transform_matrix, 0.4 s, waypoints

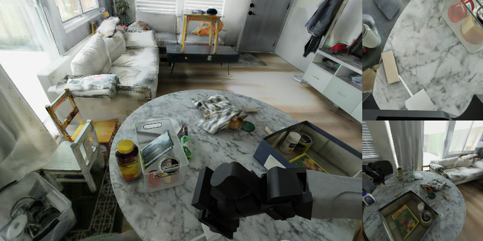R 378 226 83, 44 26 -86, 58 -81 5, 47. Camera 295 453 604, 59 -51 -63, -61 -79 6
matrix: 0.686 0.578 0.442 0.378 0.521 -0.814 0.257 0.226 0.509 0.054 -0.859 0.083; gripper: 0.047

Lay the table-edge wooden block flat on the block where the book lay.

matrix: 0.631 0.697 0.340 0.381 0.636 -0.716 0.288 0.285 0.445 0.034 -0.895 0.073
